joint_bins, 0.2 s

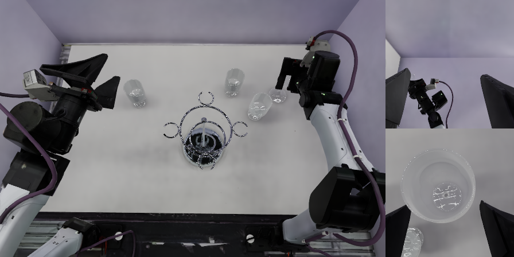R joints -7 104 81 -12 0 0, 508 -365 161, 81 -10 -58, -12 -99 0, 85. L joints -17 63 62 1 -2 -90, 371 166 402, 97 -25 -1, 1 0 100, 85. Camera 71 -37 850, 35 2 -94, 2 -100 -1

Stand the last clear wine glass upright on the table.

128 100 115 122 127 128 255 128 128 128 128 128 128 255
